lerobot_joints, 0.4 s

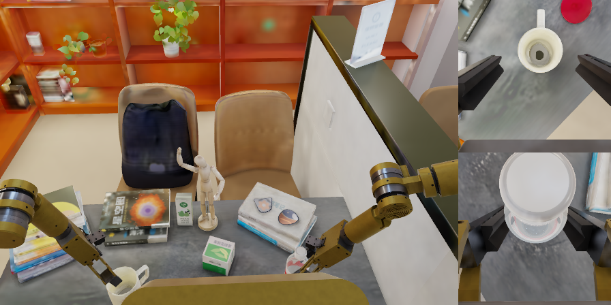R joints -141 -56 138 -115 103 40 24, 411 -209 137, 20 37 -91, 88 -48 0, 57. L joints 21 52 -32 -118 -74 103 -36, 400 294 183, 16 -20 -97, -77 -64 0, 90. Camera -111 15 1014, 76 -4 -65, -5 -100 1
{"right_j1.pos": -141.4, "right_j2.pos": -56.3, "right_j3.pos": 137.8, "right_j4.pos": -114.8, "right_j5.pos": 102.6, "right_j6.pos": 40.5, "right_j7.pos": 24.5, "right_grip.pos": 62, "left_j1.pos": 21.0, "left_j2.pos": 51.6, "left_j3.pos": -31.7, "left_j4.pos": -118.3, "left_j5.pos": -73.9, "left_j6.pos": 102.8, "left_j7.pos": -36.0, "left_grip.pos": 98}

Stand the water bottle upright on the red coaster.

{"right_j1.pos": -137.7, "right_j2.pos": -55.2, "right_j3.pos": 138.2, "right_j4.pos": -115.4, "right_j5.pos": 106.9, "right_j6.pos": 42.3, "right_j7.pos": 22.1, "right_grip.pos": 55, "left_j1.pos": 21.0, "left_j2.pos": 51.6, "left_j3.pos": -31.7, "left_j4.pos": -118.3, "left_j5.pos": -73.9, "left_j6.pos": 102.8, "left_j7.pos": -36.0, "left_grip.pos": 100}
